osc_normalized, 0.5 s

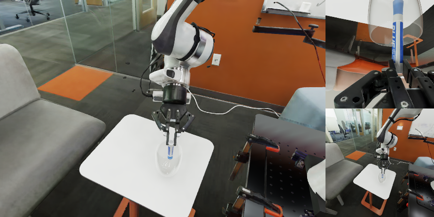R 426 28 164, -26 74 -62, -95 -33 0, 18. Camera 310 410 589, 29 -74 -61, -92 -40 5

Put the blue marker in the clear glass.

[0.002, -0.006, -0.110, -0.002, -0.002, 0.005, 1.00]
